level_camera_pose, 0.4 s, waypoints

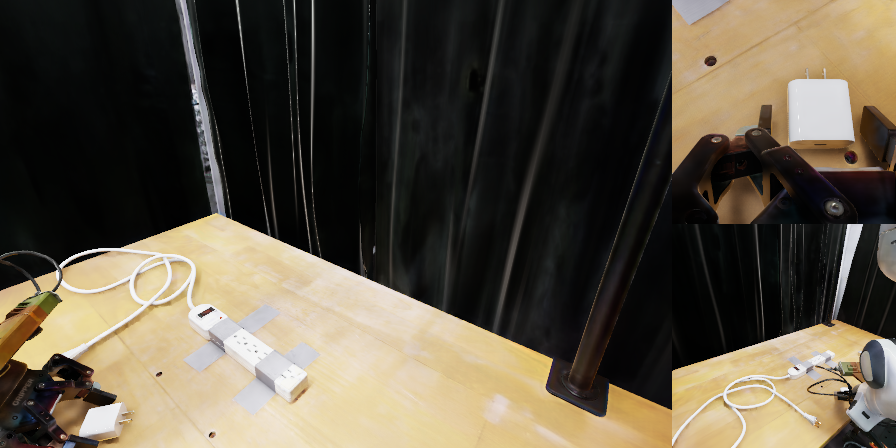R -331 448 298, 68 71 18, 26 0 -97, 66. Camera 463, 0 43 90, 100 0 0
R417612325568571518526500403066

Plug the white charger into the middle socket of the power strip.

R417611325568571518526500403026
